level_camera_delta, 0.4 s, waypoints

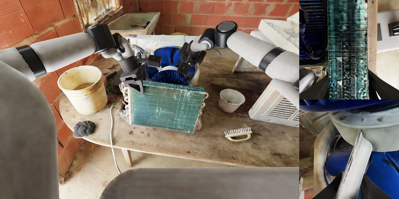R 170 384 618, -5 89 46, -86 -27 43, 23. L -37 370 431, 36 93 -12, -17 -6 -98, 44. Base. Camera 612, -2 71 70, 100 2 0

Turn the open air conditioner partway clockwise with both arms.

R529504501500505495477 L489479517506497501456 B500518486
